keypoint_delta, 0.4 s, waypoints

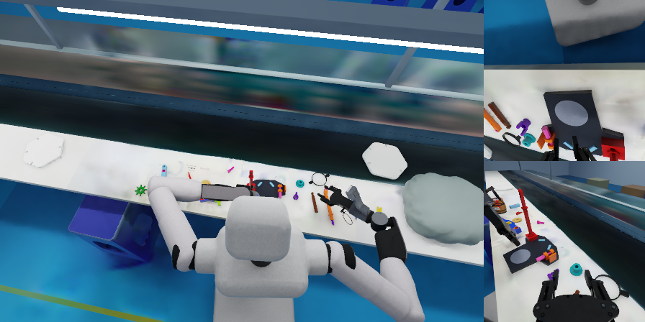R 356 1135 442, -69 33 64, 68 0 73, 45. L 86 1217 433, 40 88 25, -90 33 27, 23. Camera 1297, -2 88 47, 100 2 0

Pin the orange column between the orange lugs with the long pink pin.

R500500500497500497503500503 L570510521493502498487503516
